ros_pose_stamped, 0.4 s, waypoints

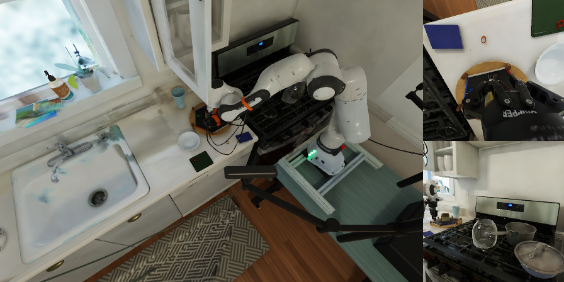R 469 -463 67, 2 -1 -100, 97 -22 2, 41. Camera 867 132 1056, -28 -44 -85, -84 54 0
pose: {position: {x: 0.4688, y: -0.4631, z: 0.0669}, orientation: {x: 0.782, y: 0.624, z: 0.005, w: 0.008}}
gripper: {position: 0.0406}

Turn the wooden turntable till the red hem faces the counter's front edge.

pose: {position: {x: 0.4911, y: -0.4438, z: 0.0575}, orientation: {x: 0.837, y: 0.547, z: 0.001, w: -0.003}}
gripper: {position: 0.0402}
